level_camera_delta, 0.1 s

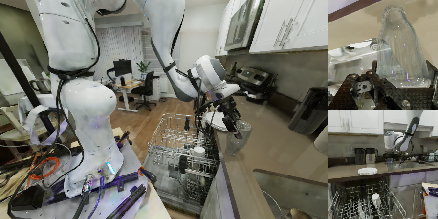R 320 280 342, 49 78 -40, 63 0 78, 76. Camera 404, 0 45 89, 100 0 0

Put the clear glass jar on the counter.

R508508496499501499459
